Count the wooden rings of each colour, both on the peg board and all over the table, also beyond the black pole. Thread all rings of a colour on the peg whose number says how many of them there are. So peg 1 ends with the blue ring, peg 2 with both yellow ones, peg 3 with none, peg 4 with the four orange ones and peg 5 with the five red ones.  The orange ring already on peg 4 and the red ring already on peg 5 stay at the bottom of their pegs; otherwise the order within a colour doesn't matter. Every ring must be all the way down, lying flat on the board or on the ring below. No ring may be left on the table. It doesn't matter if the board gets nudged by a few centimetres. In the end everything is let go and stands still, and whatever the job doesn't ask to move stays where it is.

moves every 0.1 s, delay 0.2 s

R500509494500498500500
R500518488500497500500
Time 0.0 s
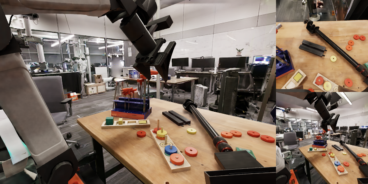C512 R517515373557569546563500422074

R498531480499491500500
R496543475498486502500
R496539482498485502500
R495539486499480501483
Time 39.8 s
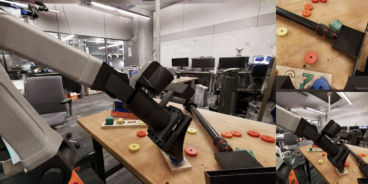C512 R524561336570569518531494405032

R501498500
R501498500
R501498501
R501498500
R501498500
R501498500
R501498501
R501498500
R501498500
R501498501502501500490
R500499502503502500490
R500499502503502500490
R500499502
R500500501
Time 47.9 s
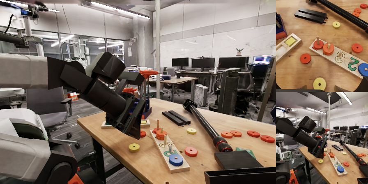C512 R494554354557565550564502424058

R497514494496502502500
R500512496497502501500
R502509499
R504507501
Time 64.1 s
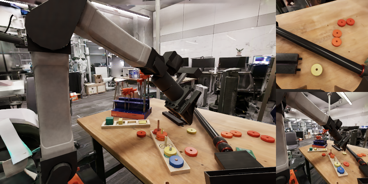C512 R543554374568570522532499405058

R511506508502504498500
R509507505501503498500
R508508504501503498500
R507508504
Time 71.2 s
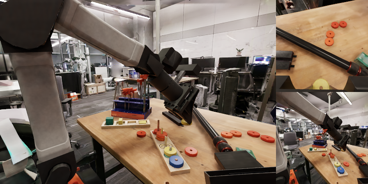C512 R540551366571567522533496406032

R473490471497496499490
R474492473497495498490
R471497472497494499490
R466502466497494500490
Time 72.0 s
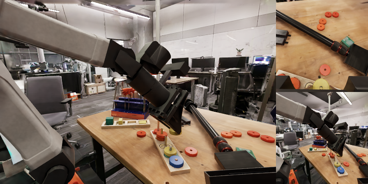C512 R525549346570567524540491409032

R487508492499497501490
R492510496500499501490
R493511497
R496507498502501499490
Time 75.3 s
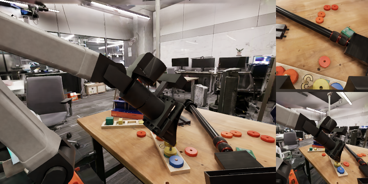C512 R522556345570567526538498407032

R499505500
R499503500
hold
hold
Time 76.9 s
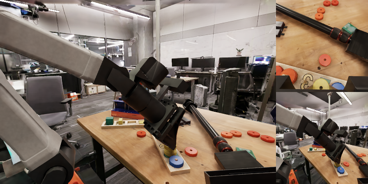C512 R522558345568569526537499407032

R498503499499500502490
R498502499
R498502499
R498501499
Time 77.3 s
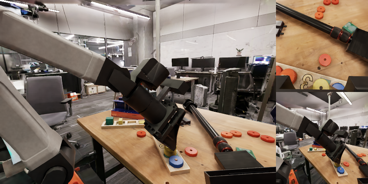C512 R522559345567570526537499407032

R498500499
R498500499
R498500499
R498501499
R498500499
R498500499
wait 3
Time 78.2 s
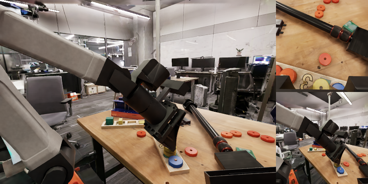C512 R521560345566570525537499407032

hold
R502498500
R502498500
R502497500
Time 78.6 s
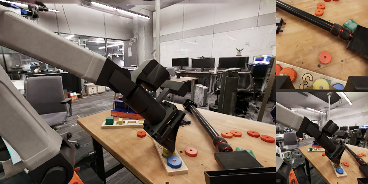C512 R521560345566571525537499407032

R501499500
R500500500
R500500499501501499490
hold
hold
hold
R500500500501501500515
R500500500501501500515
R500500500501501499515
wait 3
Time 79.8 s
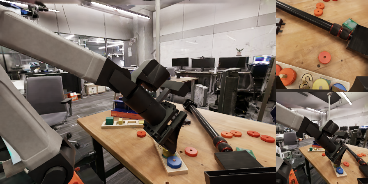C512 R521560344566571525536499407047

hold
hold
hold
R502498501
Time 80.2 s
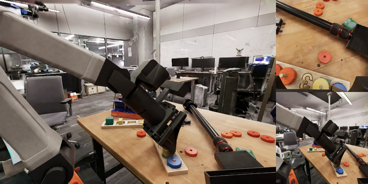C512 R520561344566571525536500407047

R502498501
R502498501
R501499501
hold
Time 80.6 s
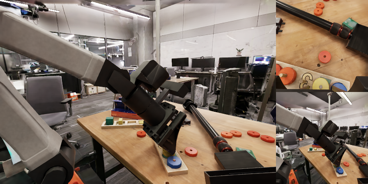C512 R521560344566571525536500407047

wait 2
R500488500
R500477500
R490472510500494500500
R480470521500489500500
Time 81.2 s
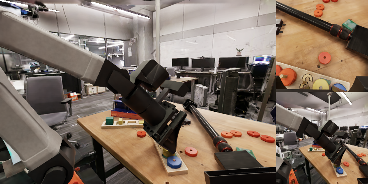C512 R521560345566570525535500407047

R475478522499487501500
R469489525498485503510
R466496525498484504510
R468498524498484503506
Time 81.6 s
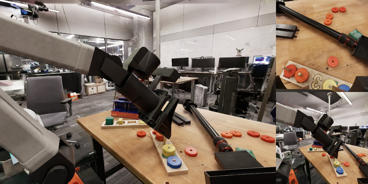C512 R517552350567567533544500410049

R467500526498483503500
R466505526497483503500
R466509524497484504500
R470515521496486504500
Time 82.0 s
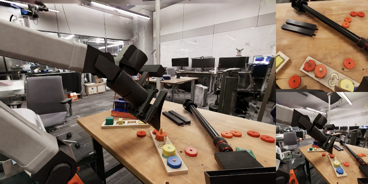C512 R509549360561565544559500419058

R477519517496489503500
R482519515497491503500
R487516515498493502500
R493511513499495501500
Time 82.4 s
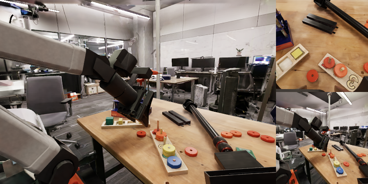C512 R499553368551567553572500431058

R498511511499496501500
R502512508
R503513507
R503513506
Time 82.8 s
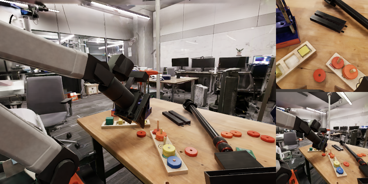C512 R498555371549567556575500434058

R503512506
R503512506
R502511505
R501509503
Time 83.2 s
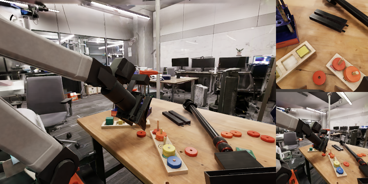C512 R499558373549567555575500434058

R500506502
R499505502
R499506502
R499506501
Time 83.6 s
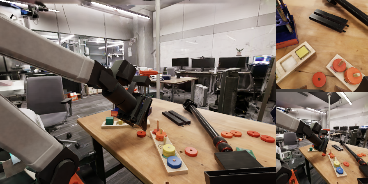C512 R499559373549567556575500434058

R498505501
R499503501
hold
hold
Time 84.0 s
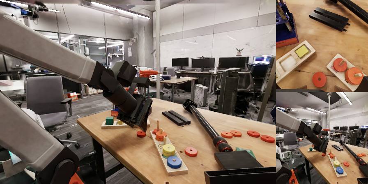C512 R499560374548568555575500434058

hold
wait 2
R501503503
R502506506
R503510507
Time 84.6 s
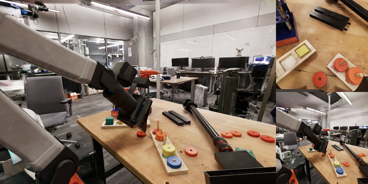C512 R499560374548569555575500434058

R504511506
R504509504
R504506504
R504505504
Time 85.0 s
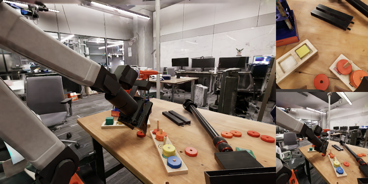C512 R500564376546570555576500435058

R504505504
R504506503
R504506502
R503505501
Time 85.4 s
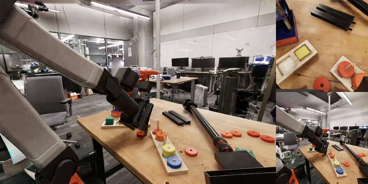C512 R500565377547569555576500436058

R502504501
R502503500
R501502499
R501502499
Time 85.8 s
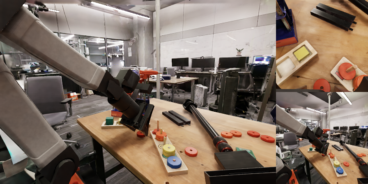C512 R501566378547569556576500436058

R501502498
R500502498
R500502498
R501502498
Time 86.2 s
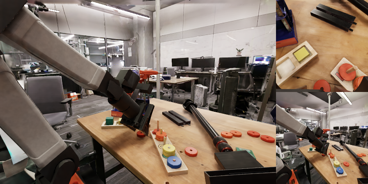C512 R501566378547568556576500436058

hold
hold
R501500499500501500460
R501500499500501500460
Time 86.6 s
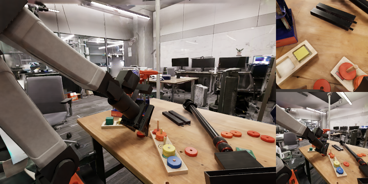C512 R501567378547569556576500435058

R501500499500501500460
R500500500500501500468
R500500500500500500468
R500500500500500500468
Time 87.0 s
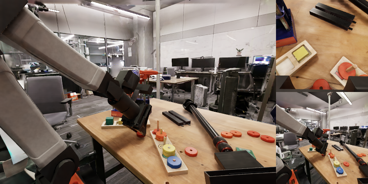C512 R501567378547569555576500435032

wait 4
R500488500
R500476500
R504456498500500499490
R508437497500501498490
R519431493499502495490
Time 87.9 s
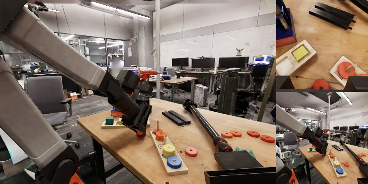C512 R501565377547570554575500434032

R527438484496503495490
R527465477492502497490
R521486477489501499490
R513501482489499501490
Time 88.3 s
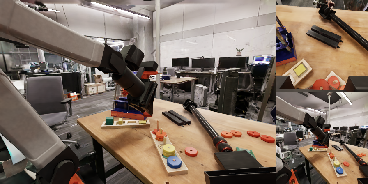C512 R510545378554563555572498431032

R506504487491498502490
R505501492495498501490
R506499496
R505500499499499500490
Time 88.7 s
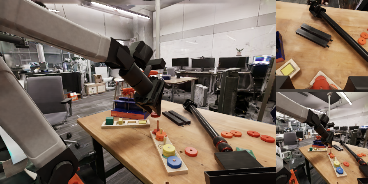C512 R515546373556568548570493429032

R505500501
R505501503501500500490
R505502504
R504503504503501501490
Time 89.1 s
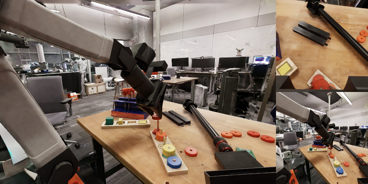C512 R516548373555569546570492429032

R503502503
R502502502
hold
hold
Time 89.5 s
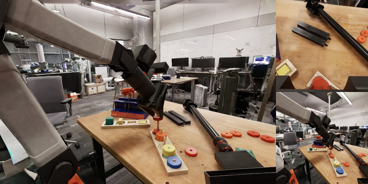C512 R517549373555569547569492428032

hold
hold
hold
hold
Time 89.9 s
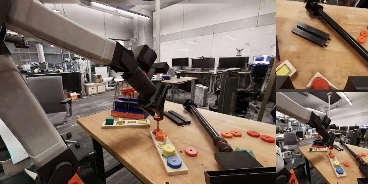C512 R517548373556568547569493428032

hold
hold
hold
hold
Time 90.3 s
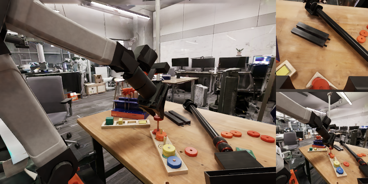C512 R517549373556569547569493428032

hold
hold
R500501501501502500490
R500502502502503501490
R500503502503504502490
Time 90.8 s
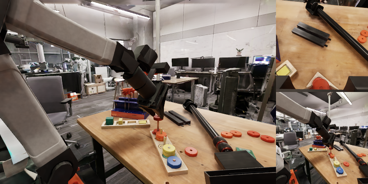C512 R517549374555568547569494428032

R500502503503504503490
R500502503503504502490
R500502503503504502490
R501500503503503501490
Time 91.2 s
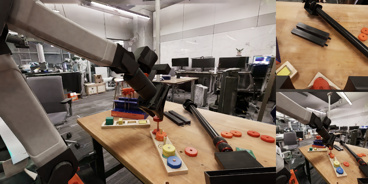C512 R517550374555569547566498425032

R501499502502502501490
R501499501
hold
hold
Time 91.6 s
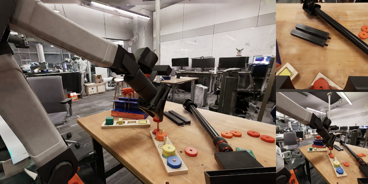C512 R517550375555569547565501424032

hold
R500499501501502500490
R499499501502503501490
hold
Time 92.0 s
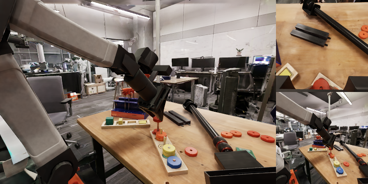C512 R517550375555569547564501423032

hold
R500501500499501500490
R500502500
R500503500
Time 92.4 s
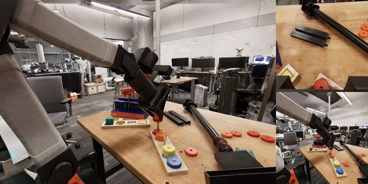C512 R517550375555568547563503422032

R500503499499500501490
R500504499
R500504499
R500504500498500501490
R499505500
R499505500
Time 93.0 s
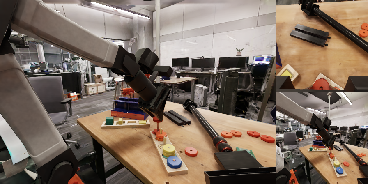C512 R517551375555569547563503422032

R499505499
R500504499
R500504499
R500503499
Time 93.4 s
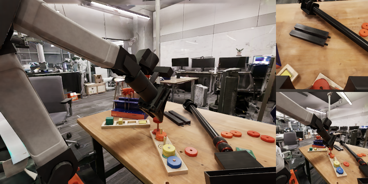C512 R517552375555569547563503422032

R500502499
R500502499
R500502499
R500502499
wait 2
